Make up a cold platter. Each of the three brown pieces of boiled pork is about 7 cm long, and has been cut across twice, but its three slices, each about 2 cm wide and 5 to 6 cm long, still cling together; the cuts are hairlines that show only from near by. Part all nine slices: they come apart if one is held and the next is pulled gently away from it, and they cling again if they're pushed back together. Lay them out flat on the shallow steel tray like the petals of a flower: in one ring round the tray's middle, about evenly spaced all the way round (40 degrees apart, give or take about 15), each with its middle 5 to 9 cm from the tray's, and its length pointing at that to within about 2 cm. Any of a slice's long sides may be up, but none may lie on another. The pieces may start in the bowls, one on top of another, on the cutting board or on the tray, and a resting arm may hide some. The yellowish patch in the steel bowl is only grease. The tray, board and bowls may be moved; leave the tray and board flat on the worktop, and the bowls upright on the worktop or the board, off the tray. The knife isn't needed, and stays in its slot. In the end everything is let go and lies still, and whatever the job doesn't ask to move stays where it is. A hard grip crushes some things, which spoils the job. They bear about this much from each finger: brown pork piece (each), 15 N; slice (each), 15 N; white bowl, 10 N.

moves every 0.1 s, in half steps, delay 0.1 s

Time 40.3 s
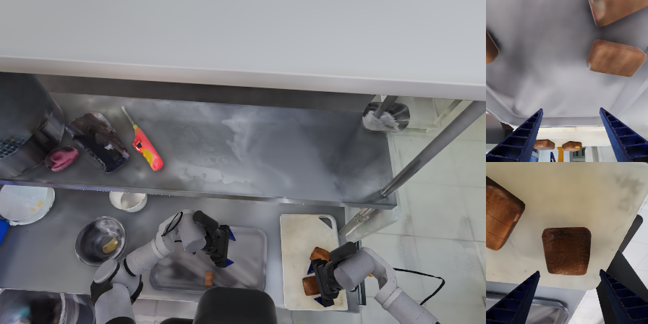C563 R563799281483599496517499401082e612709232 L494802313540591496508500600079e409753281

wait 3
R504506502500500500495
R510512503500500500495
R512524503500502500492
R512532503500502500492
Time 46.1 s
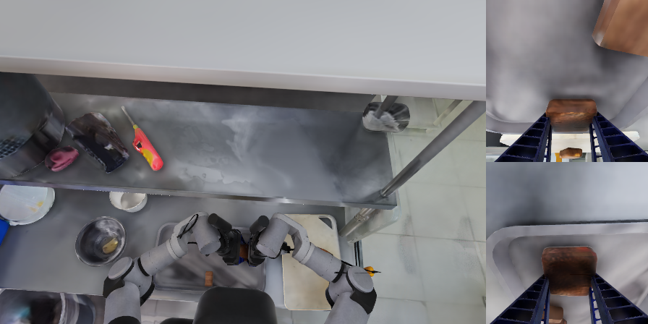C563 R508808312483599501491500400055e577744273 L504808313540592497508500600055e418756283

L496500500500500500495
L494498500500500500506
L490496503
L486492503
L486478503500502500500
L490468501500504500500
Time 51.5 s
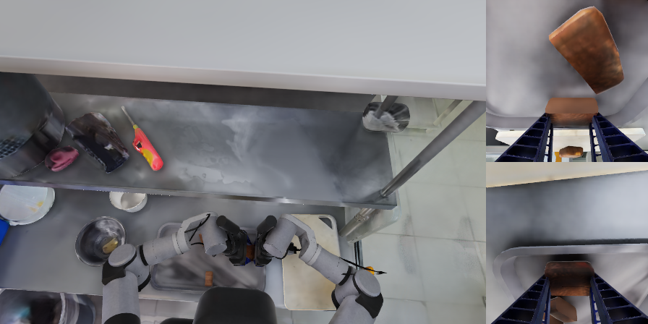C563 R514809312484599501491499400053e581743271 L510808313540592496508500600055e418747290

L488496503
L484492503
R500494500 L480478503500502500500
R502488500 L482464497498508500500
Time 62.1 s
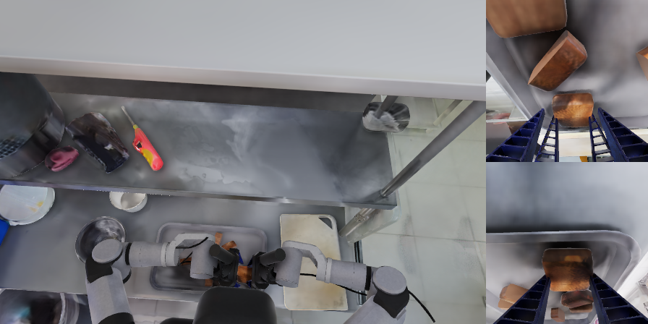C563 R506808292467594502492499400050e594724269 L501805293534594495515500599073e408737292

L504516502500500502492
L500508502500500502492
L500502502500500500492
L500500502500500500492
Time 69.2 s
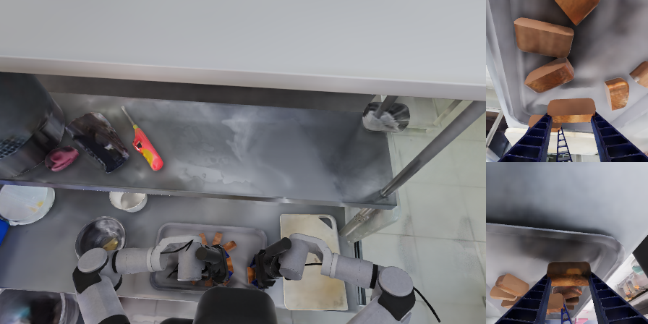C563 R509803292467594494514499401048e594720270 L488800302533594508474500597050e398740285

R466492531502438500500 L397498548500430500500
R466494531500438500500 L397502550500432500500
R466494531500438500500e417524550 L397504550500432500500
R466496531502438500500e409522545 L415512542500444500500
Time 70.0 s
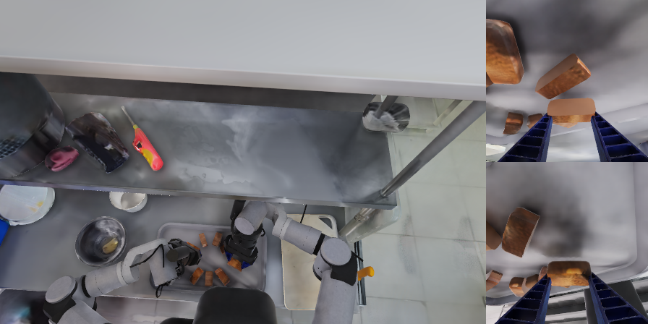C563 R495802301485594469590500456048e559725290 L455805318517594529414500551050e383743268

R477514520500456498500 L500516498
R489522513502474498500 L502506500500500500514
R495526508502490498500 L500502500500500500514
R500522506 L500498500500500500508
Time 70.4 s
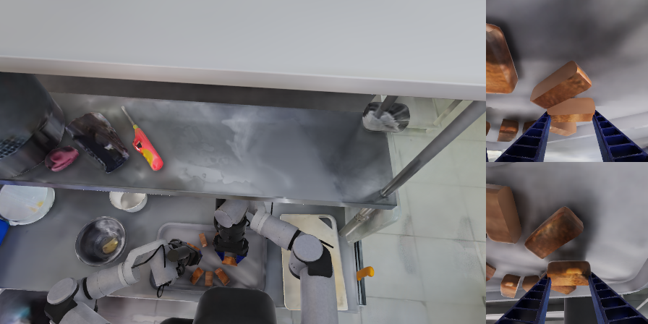C563 R490806303494594467598499481048e544726292 L455808318517594529413500550059e383744267

R498514502
R500506502500500502516
R500502500500500502516
R500500502500500500510
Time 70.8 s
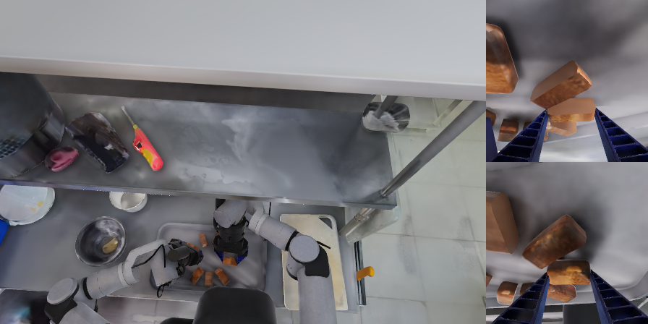C563 R491808304495594467598499482058e542727292 L455808318517594529413500550063e383744267

hold
hold
hold
hold
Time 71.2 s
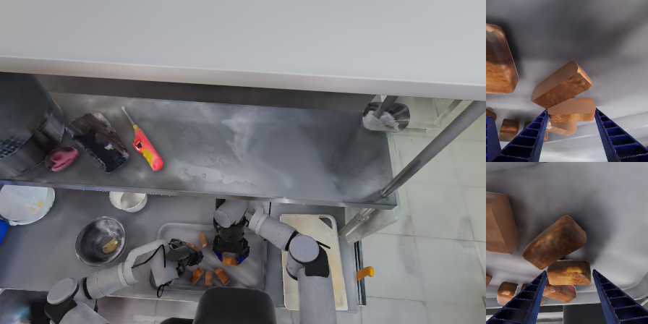C563 R490808304495594467598499482063e542727292 L455808318517594529413500550063e383744267

R500494500 L500492500
R500488500 L500486500
R504474500500506500500 L490472501502508500500
R504464500500510500500 L482462499500516500500
R514470501500528502506 L460468497502534500507
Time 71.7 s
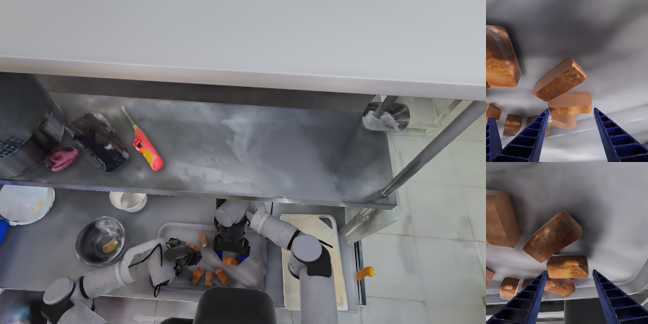C563 R491804304494594467598499478063e547725292 L453803317518594527417500555063e379738265

R520478499500544502506 L441478494502552498507
R530492498500554500500 L419490490500560500500
R528496494500558502500 L419494494500560500500e463430455
R520500495500534502500 L446500500500534500500e482468473
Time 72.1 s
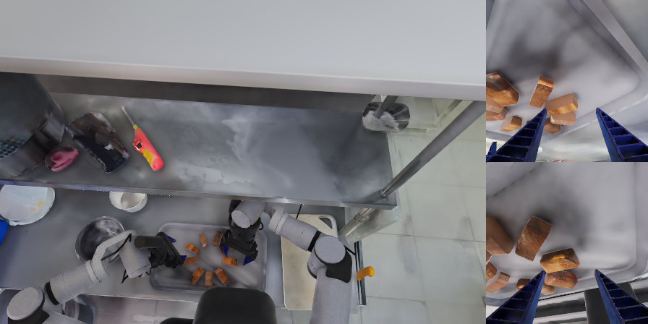C563 R496801304483594471585499447069e559724290 L443799315528594519444500583069e371724259

R520500497500534502500 L448500500500534500500
R510498499500528502500 L462500497500530500500
R522500498500536500500 L444502500500534502500
R508498497500528500500 L464502495500530500500
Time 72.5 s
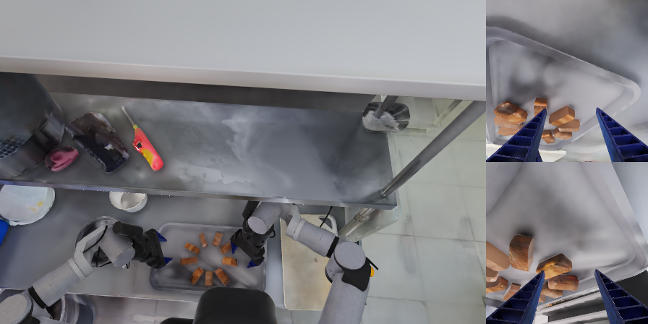C563 R500801304476594476569499428069e571724286 L433799314532594510469500595069e368718256

R522500498500536500500 L446504500500532500500
R526498500500554502500 L437506489500554500500
R538500497500562500500 L438506497500540502500
R534498494500562502500 L462504501500524500500
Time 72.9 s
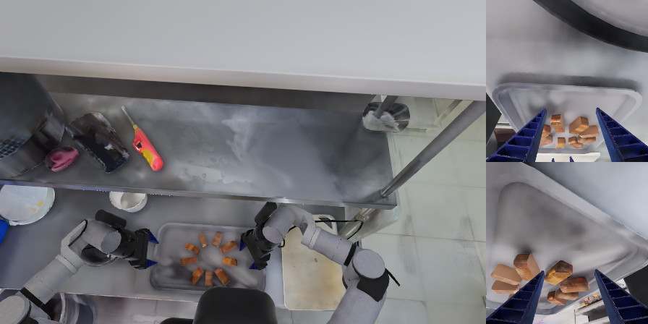C563 R505801305470594486540499408069e582723280 L422800312533594500500500600069e368717255

R530498494502558502500e560500445 L484502501500512498500
R530498494500554500500e548502450 L496502500
R518496495500538502500
R512498497502524502500
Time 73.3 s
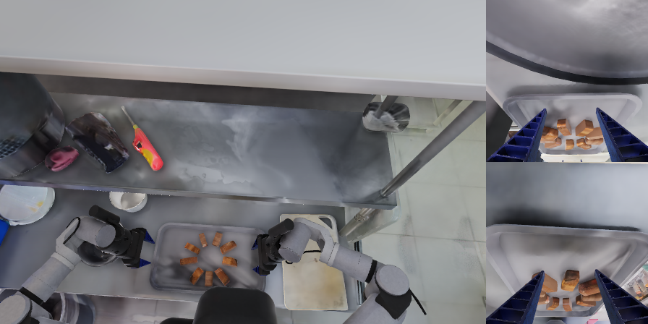C563 R512800305467594499499499400069e594722270 L419800312534594497508500600069e368718256

R504500498500512502500
hold
hold
hold
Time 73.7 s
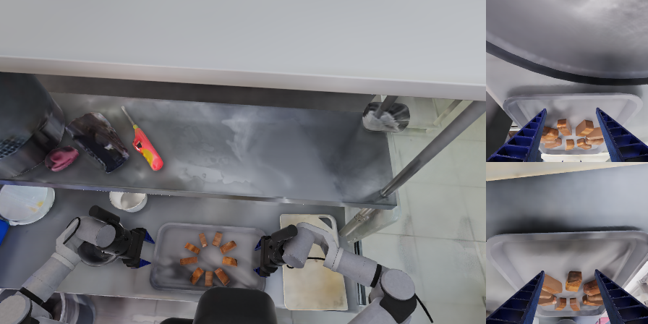C563 R513800304466594502492499400069e596721268 L419800312534594497508500600069e368718256

hold
hold
hold
hold
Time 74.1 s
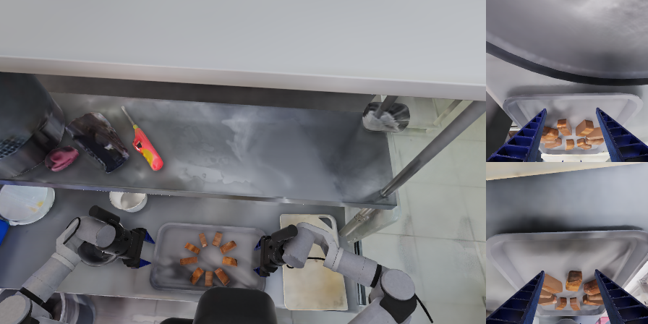C563 R513800304466594502491499400069e596721268 L419800312534594497508500600069e368718256

hold
hold
hold
hold
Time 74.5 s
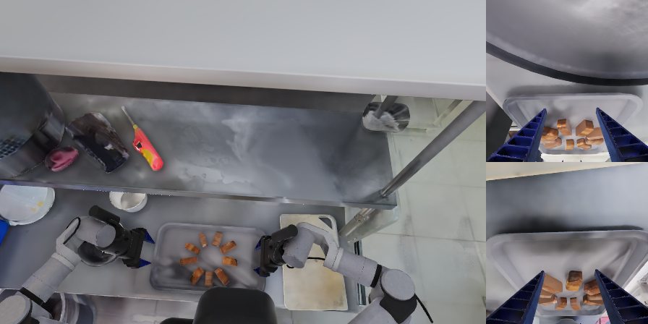C563 R513800304466594502491499400069e596721268 L419800312534594497508500600069e368718256

hold
hold
hold
hold
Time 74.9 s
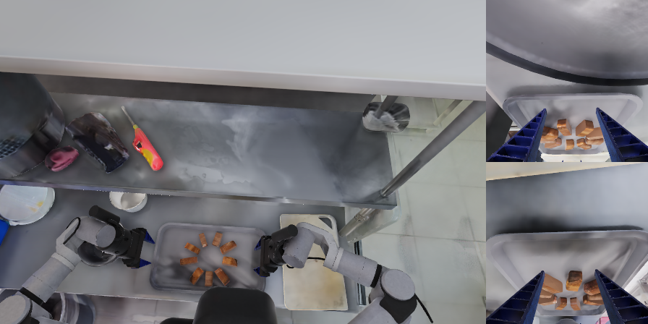C563 R513800304466594502491499400069e596721268 L419800312534594497508500600069e368718256

done
